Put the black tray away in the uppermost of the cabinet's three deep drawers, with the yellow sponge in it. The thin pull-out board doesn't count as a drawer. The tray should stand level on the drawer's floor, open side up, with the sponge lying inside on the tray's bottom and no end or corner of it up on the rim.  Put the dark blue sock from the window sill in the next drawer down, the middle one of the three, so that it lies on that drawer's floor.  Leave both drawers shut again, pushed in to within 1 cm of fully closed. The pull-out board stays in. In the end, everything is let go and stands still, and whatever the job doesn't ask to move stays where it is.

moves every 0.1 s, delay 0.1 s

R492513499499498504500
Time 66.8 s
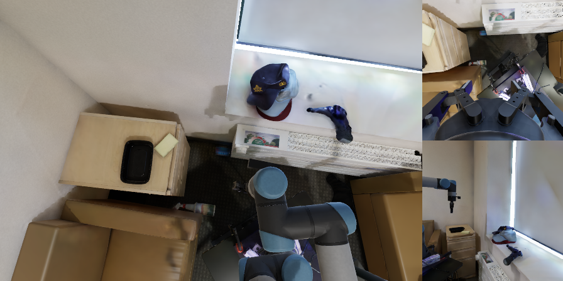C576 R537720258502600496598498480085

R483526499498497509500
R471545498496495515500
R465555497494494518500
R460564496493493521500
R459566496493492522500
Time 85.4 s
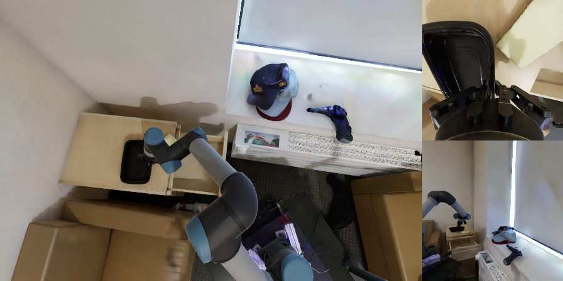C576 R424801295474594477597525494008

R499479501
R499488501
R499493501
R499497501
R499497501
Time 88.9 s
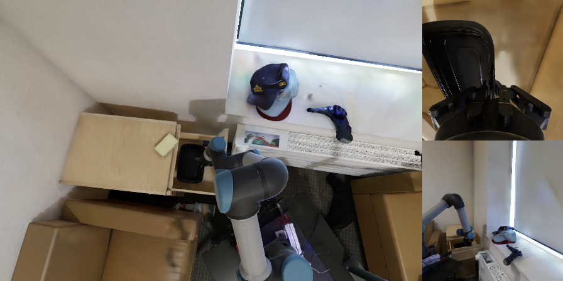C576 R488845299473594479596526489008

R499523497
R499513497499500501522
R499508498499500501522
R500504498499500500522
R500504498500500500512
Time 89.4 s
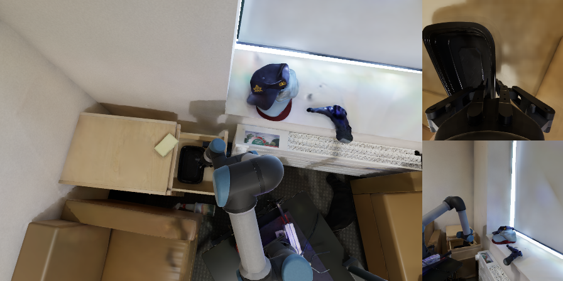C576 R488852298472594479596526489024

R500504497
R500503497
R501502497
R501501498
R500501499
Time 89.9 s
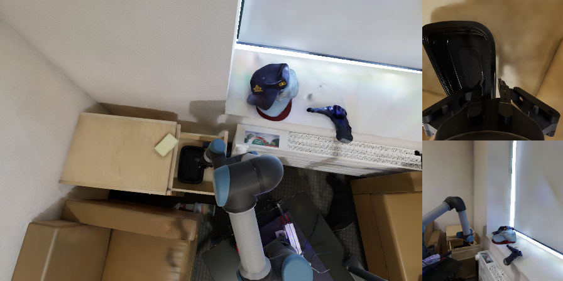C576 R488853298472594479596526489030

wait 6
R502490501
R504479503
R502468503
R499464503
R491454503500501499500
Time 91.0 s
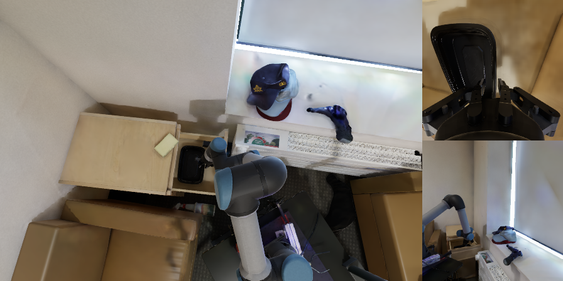C576 R489846298472594478596526489030

R486446503500502499500
R480438507502508496514
R478435513503513493514
R476433518504519490528
R475433521504520489516
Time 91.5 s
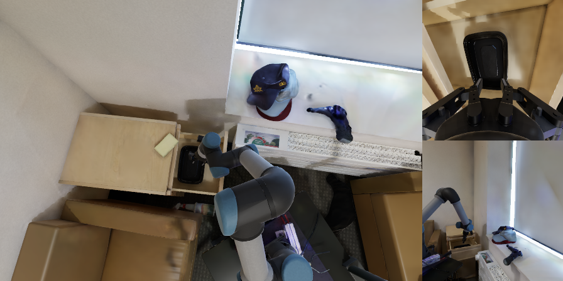C576 R481819302477596484595519476044

R469438523505521489527
R464441525505521489515
R452458527504521489520
R443471528504520490508
R437488528503517491511
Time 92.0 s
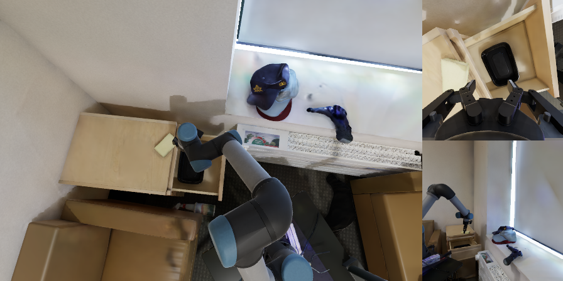C576 R466798311490599494586506449074

R439493526503515492505
R450498521502512494507
R460498516502510495500
R479499508501505497500
R490499503
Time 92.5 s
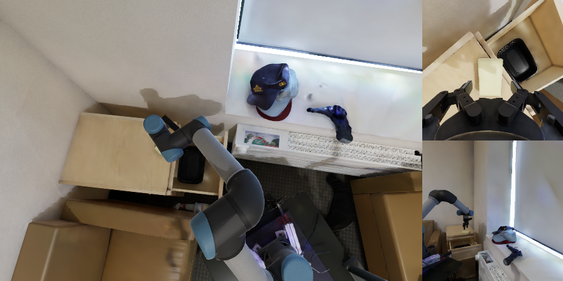C576 R443796321500600499574499432085

hold
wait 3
R501512499
R502524498501501501500
R503529498
R502526499
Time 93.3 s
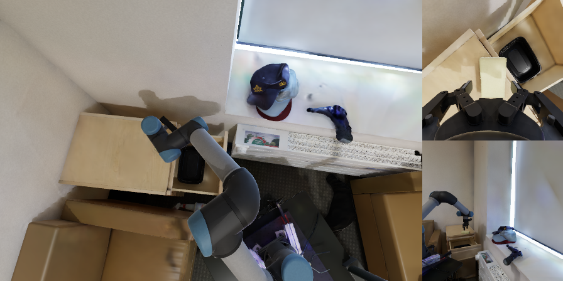C576 R442801321500600500573500432085

R502523500
R502524500
R502515500500500500460
R502508500500500500460
R502502500500500500460
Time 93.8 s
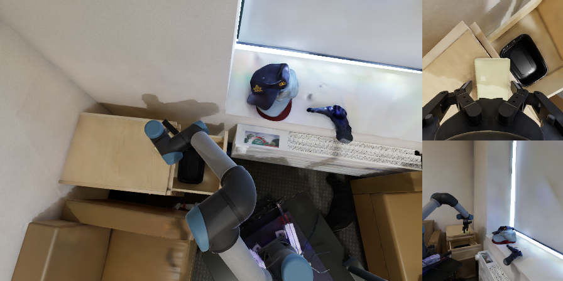C576 R442809321500600500573500431069

R501501500500500500460
R501501500500500500460
R502501500499500500460
R501501500500500500460
hold
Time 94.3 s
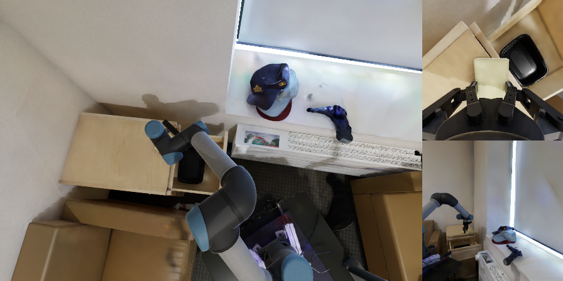C576 R442810321500600500573500432054

hold
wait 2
R500495500
R500491500
R500483500
R500477500
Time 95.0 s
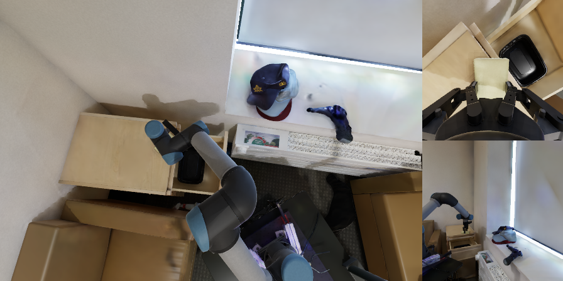C576 R442809321500600500573500431054

R499476501
R499479502
R499487502
R499491502
R498494502
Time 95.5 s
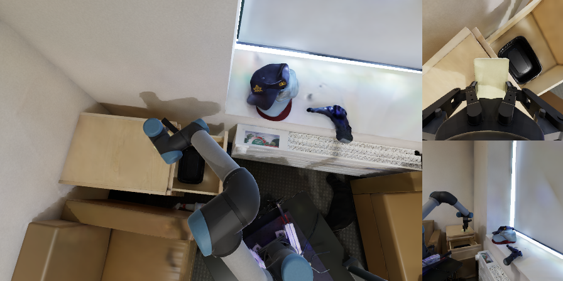C576 R443803320500600500573500431054

R499494502
R499494502
R499496501
R499498500
hold
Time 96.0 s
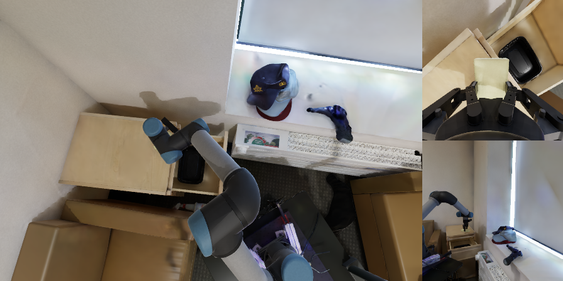C576 R442801321500600500573500431054

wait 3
R513500492500493501490
R527501484500486501490
R543501475501477502490
R549501472501474502490
R555501469501471503490
R555502469501471503490
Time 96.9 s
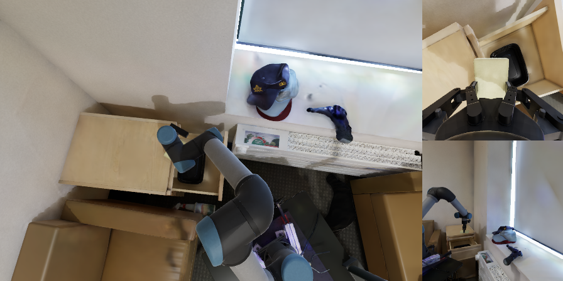C576 R457801312497600501589503455054

R550515471501473502490
R544527473501476502490
R525546483500485501490
R510556491500492501490
R498564499
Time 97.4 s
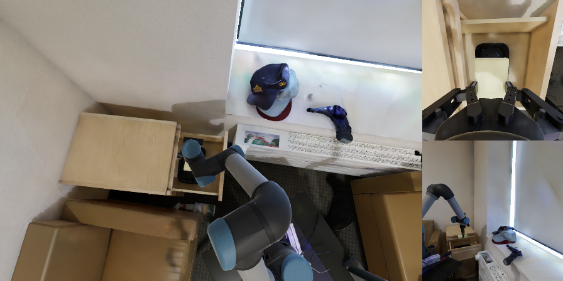C576 R475812301493600501599507489054

R496565498
R495559499
R496554498
R497548498
R497547498
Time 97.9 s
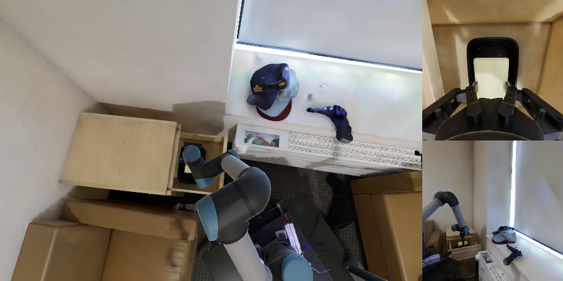C576 R473839301493600501599507490054

R497539498
R499532498
R500526497
R501524497
R501516498499500499521
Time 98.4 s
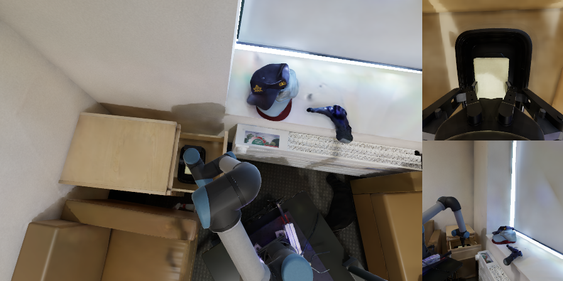C576 R472852301493600501599507490054

R501509498499500499521
R501504498499500499521
R501505497500500500516
R501505497
R501503498
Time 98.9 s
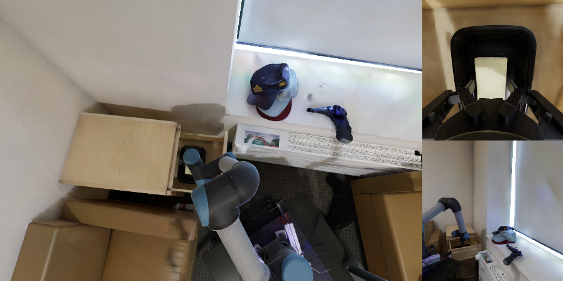C576 R472854301493600501599507490075

R501501498
hold
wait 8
R501487500
R501473500
R507456500
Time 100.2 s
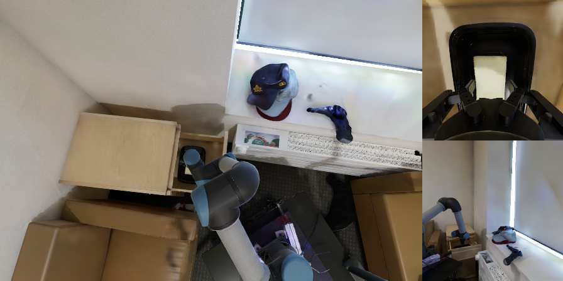C576 R472852300493600501599507490075

R512449501
R530447502500496503487
R544450503500493506487
R556453503500490509474
R558454503500490510486
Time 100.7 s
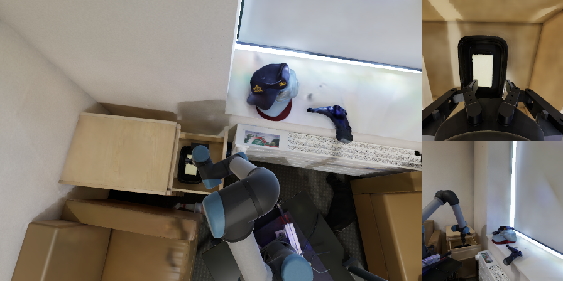C576 R484832300489599499599511496062

R561458503500490510471
R563462502501490509483
R567480500501494506465
R570495497501496503479
R562515496500499501469
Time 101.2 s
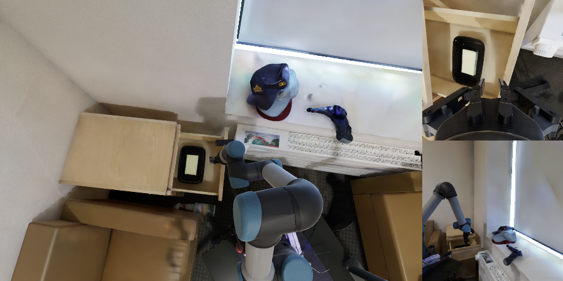C576 R513818299477597497597523509025

R551524497501499501483
R527536499500500500488
R511542500
R499542501
R498538501
